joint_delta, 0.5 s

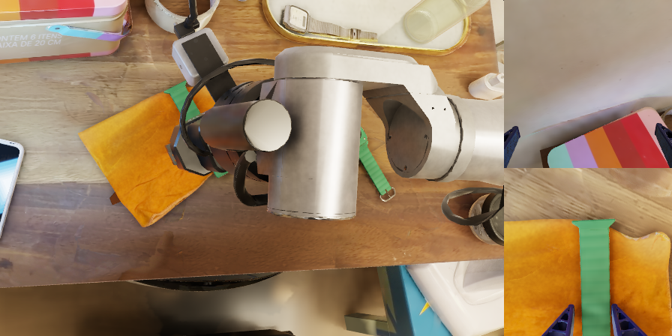R joints -59 -14 70 -95 -36 86 -29, 299 72 19, 27 14 -95, 46 -89 0, 30. L joints -15 46 29 -132 59 88 83, 439 313 322, 79 -23 -57, -28 -96 0, 103. Camera 141 211 699, 16 -27 -95, -5 -96 27

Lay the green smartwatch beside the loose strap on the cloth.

R530317472271457541499509
